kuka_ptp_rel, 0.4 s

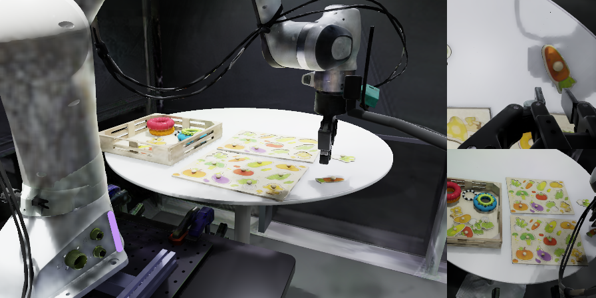R joints -40 32 9 -115 -11 144 -112, 522 -303 54, -1 0 -100, -100 0 1, 26. Camera -346 -408 371, 86 38 -33, 40 -92 0

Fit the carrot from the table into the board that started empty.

PTP_REL {A1 0.03, A2 0.58, A3 -0.87, A4 -0.06, A5 -0.34, A6 0.95, A7 0.56}
GRIP(25.9)
